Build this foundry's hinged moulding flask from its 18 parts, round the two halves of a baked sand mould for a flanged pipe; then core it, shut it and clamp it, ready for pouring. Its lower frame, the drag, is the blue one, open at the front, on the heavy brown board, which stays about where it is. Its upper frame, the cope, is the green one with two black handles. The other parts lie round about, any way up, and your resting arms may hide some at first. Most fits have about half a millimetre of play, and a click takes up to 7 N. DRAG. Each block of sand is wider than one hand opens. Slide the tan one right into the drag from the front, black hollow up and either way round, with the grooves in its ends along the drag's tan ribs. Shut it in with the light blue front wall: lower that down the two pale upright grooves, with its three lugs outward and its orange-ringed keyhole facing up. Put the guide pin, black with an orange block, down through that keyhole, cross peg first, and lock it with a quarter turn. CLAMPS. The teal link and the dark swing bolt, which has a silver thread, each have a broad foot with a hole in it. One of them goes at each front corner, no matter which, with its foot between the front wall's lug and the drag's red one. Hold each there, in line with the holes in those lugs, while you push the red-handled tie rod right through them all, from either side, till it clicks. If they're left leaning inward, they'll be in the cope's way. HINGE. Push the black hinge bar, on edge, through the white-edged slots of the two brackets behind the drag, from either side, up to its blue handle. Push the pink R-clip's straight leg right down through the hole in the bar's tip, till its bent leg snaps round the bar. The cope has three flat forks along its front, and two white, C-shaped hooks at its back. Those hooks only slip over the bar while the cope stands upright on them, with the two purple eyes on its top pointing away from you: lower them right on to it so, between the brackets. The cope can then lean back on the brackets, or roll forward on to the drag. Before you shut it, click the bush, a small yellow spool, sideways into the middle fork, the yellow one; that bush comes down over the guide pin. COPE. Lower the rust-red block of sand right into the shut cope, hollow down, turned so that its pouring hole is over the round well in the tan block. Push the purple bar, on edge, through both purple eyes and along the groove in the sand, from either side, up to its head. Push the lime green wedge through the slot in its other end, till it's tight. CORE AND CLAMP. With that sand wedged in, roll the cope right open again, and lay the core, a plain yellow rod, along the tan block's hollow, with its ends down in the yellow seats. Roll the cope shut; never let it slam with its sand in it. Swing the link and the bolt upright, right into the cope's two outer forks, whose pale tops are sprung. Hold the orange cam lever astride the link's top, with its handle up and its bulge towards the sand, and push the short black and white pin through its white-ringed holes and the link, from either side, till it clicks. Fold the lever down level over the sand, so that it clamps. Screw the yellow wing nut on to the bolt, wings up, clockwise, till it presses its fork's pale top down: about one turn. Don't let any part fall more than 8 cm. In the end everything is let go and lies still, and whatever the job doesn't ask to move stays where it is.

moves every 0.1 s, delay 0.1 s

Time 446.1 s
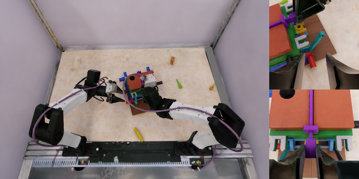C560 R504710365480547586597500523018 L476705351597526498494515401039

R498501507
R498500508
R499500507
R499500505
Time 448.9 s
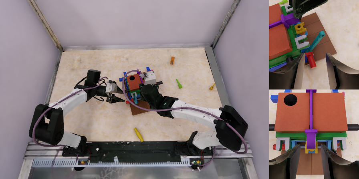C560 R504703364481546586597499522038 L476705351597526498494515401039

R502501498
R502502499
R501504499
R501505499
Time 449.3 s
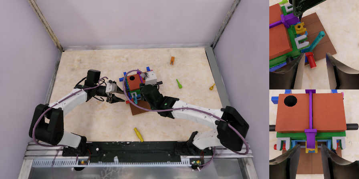C560 R505702364481546587598500522038 L476705351597526498494515401039

R501504499
R500502500
hold
hold
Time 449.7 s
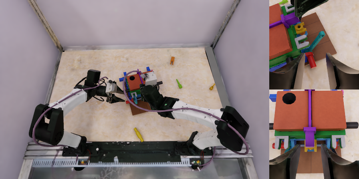C560 R505703363481547586598499522038 L476705351597526498494515401039

hold
R512490506494499498495
R525480511489500497495
R536479516483499496500
R541479519481499497500
R531492509482495496500
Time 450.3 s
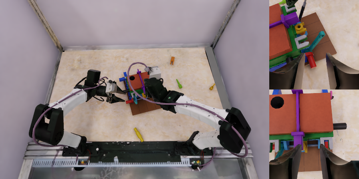C560 R513698368485554583598500517034 L476705351597526498494515401039

R530508504479493494500
R530517503477492494500
R525516505480493495500
R529516509480494496500
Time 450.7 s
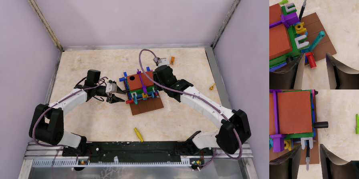C560 R524698373489567573599499516034 L476705351597526498494515401039

R528516508479493496500
R524512508482493497500
R529513511481494497500
R530515509480493497500
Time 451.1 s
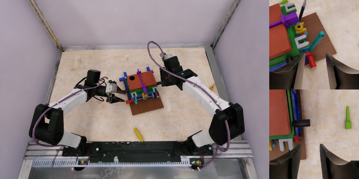C560 R535703377492579560599497516034 L476705351597526498494515401039

R526512509482494498500
R530515510481495498500
R530516507480494498500
R528514508482494499500
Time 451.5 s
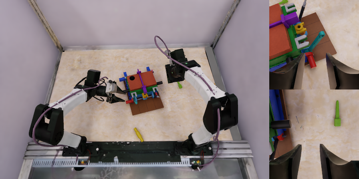C560 R545708382496588546598496517034 L476705351597526498494515401039

R530520508482495499500
R528523505482495499500
R526524505482495499500
R518518503486495500500
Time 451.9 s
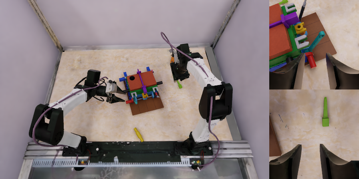C560 R555714386499595532598495518034 L476705351597526498494515401039

R514516500489496501500
R510514499491496502500
R509513502493497502500
R509514503493498502500
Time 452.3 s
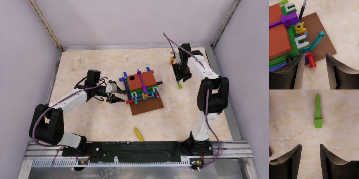C560 R559720387501597523598494520034 L476705351597526498494515401039

R508513502493498502500
R506510502494498503500
R506508502495498503500
R506507501495498503500
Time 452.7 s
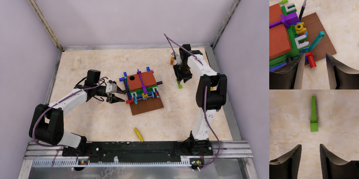C560 R562724388502598518598494520034 L476705351597526498494515401039

R506508501495498503500
R505507501495498503500
R503505500496498503500
R501503499497499503500
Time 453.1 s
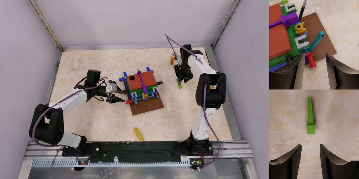C560 R563726389503599516598494521034 L476705351597526498494515401039

R500501499497499503500
R500501499497499503500
R500510500499498504500
R500518500500498505500
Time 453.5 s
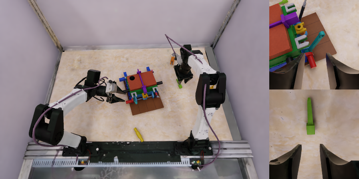C560 R563726389502599516598494521034 L476705351597526498494515401039

R500523500501498504500
R499523500502498504500
R498521502502498503500
R498518505503498503500
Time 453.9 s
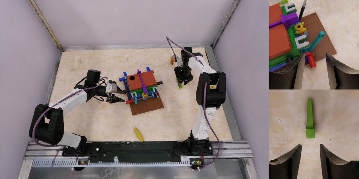C560 R564731388499599516597497522034 L476705351597526498494515401039

R499516505503499502500
R499516503
R499516501
R498516501
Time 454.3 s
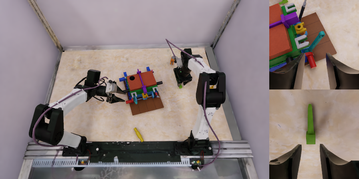C560 R563734389498598519597497523034 L476705351597526498494515401039

R498517501
R498515500
R498512499
R498509499
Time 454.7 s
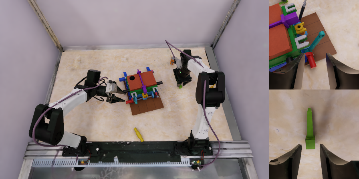C560 R563736390498598519597497523034 L476705351597526498494515401039

R498508499
R498508498
R498508498
R499507498
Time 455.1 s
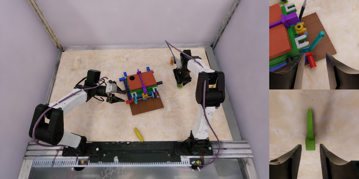C560 R563737390498598519597497523034 L476705351597526498494515401039

R499505498
hold
hold
hold
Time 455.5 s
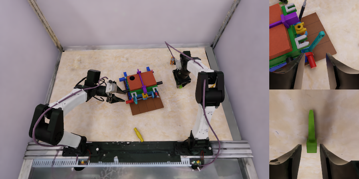C560 R563738389497598518597498523034 L476705351597526498494515401039

hold
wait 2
R501499500500500500466
R501499500500500500466
R501499500500500500479
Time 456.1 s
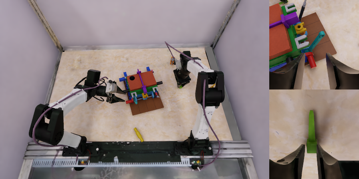C560 R563738390497598519597499523019 L476705351597526498494515401039

R500499500500500500484
R500499500500500500484
R500499500500500500484
R500493500
R500486500
R500475500
R500464500
R500466502
